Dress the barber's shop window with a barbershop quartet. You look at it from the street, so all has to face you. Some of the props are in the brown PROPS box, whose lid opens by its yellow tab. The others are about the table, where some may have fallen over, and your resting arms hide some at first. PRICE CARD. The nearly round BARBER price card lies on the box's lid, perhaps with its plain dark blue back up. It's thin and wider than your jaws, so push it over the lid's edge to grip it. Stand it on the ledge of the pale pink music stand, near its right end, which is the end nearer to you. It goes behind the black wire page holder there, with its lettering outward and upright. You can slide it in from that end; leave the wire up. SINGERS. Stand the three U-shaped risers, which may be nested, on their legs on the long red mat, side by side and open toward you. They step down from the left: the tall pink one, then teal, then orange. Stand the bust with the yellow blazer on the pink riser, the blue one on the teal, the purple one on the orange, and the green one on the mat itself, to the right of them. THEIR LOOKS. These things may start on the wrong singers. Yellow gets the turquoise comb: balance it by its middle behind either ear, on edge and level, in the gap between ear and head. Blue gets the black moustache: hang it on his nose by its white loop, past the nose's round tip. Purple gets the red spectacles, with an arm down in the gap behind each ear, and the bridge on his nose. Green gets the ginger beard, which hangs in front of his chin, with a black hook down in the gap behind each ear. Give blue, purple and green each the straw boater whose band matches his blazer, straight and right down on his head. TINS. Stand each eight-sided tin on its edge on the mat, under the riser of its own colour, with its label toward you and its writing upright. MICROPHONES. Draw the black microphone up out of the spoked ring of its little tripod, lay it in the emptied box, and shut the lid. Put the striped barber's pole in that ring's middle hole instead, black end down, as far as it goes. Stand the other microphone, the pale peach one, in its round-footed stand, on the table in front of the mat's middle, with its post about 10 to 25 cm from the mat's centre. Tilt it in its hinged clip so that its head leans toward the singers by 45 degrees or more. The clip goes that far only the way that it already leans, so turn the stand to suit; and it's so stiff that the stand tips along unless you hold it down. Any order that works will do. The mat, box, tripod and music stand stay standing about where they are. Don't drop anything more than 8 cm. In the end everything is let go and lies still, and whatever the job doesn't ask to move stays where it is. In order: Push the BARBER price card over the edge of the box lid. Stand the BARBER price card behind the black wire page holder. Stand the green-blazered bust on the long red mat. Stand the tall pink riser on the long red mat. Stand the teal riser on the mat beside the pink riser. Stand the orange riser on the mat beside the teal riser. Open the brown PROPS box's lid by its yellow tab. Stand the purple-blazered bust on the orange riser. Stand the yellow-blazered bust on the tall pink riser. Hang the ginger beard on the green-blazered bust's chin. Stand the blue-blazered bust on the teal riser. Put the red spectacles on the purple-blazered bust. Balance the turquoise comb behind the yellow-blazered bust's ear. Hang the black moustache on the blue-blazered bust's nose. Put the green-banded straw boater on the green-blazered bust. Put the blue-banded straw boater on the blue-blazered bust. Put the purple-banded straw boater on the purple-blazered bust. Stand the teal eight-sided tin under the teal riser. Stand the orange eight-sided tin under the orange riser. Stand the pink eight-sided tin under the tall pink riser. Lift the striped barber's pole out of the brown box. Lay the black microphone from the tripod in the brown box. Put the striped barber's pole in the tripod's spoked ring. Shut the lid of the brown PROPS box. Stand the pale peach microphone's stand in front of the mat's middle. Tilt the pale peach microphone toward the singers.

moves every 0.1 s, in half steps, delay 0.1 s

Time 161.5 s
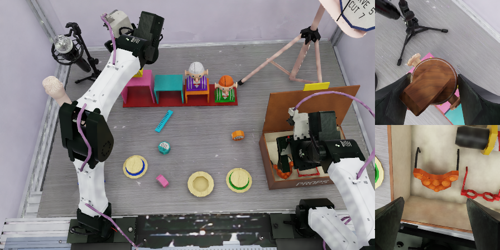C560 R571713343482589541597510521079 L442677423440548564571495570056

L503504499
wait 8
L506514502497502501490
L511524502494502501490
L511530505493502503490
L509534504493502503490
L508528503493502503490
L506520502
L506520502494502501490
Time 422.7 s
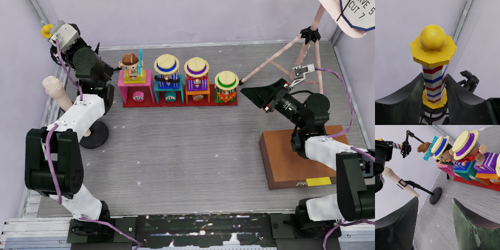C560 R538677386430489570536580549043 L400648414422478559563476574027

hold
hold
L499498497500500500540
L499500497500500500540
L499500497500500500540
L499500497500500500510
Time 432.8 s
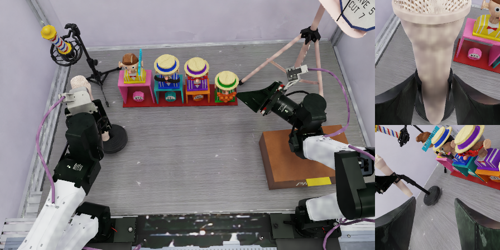C560 R534680385424491565539573556049 L424679374474521594596498527042

R465534498522480474500 L562420505518504491490
R465528498528478473500 L564420505518504488490
R468520500526482476500 L550420505519500489490
R463524497526478476500 L560422504522502486490
R463528494528476476500 L564426502521502483490
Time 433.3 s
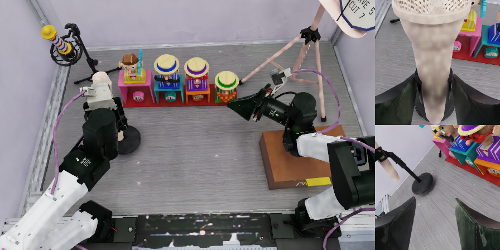C560 R527687382416496554542559569049 L439676374485524596599500515042

R468528498522480478500 L551430503520500485490
R466534497524478478500 L563432499522504481490
R466534494527476477500 L564434497526504476490
R469528496522478481500 L552434498526500476490
R467532492525476481500 L565434500528504473490
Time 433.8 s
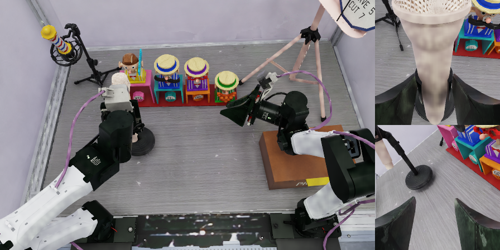C560 R522691380410499543538544581049 L451677372493525597600501507042

R463534490527474482500 L571432502528504468490
R468530493523478484500 L558432503528500468490
R466534489524474485500 L570438499528504466490
R467534488527474485500 L573440496526504465490
R471528490523476487500 L560442497527502467490
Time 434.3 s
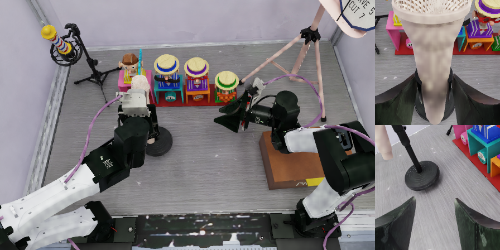C560 R517696377405502531530529591049 L464676370504521598600497497042

R466532487528474487500 L568452495524504468490
R467532485528472487500 L564456497522504467490
R469530489524476490500 L552462498520500470490
R471536490520478492500 L539474502514500476490
R472540491517480492500 L522478507511494481490
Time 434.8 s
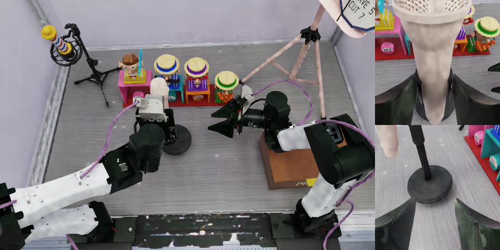C560 R511701374402505517517510598049 L478677368514516598599492487042

R473542494516482494500 L512480511509492482490
R474534495515484496500 L509480508510492485490
R480524501513490499500 L506470506511492481490
R482516505510492499500 L504462505512492479490
R486516507506494502500 L502460504513492477490
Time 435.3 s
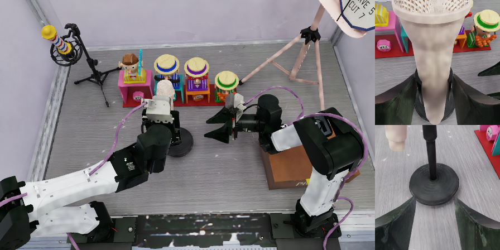C560 R507708372401507510511505599049 L479680369513519597599495487042

R486516507504496501500 L502460504513492477490
R486518507 L502458504513492477490
R486516507 L502460504512492479490
R488512507 L502462504512494479490
R492508509 L502468504509496482490
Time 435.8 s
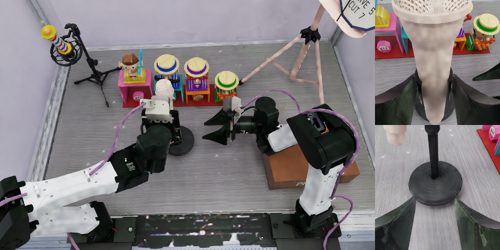C560 R506711371401507509509504600049 L479678369512516598599492489042

R492504509 L502472504509498487490
R492504509 L502480501507500490490
R492506509 L503488499503500495490
R493506510 L501494498
R494506508
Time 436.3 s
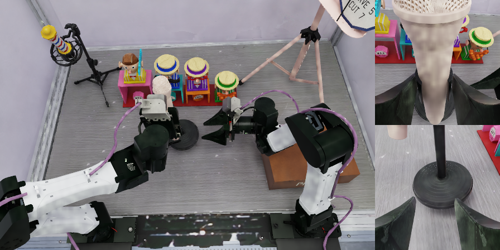C560 R505711372401506509509503600049 L480675370511511599599486491042

R498504506
hold
hold
hold
L500504500
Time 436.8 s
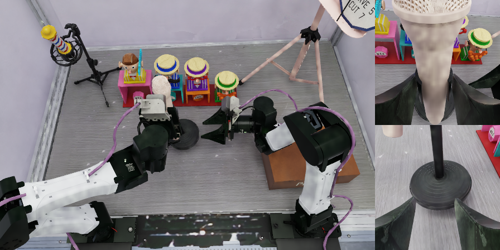C560 R505711373401506508509502600049 L479674369511511599599486491042

L500504500
L506514502497502505490
L509524504496500507490
L514534504493500510490
L516540506494500513490
L514536504493500510490
L512530503494500508490
L511524502496500507490
L511524502496500507490
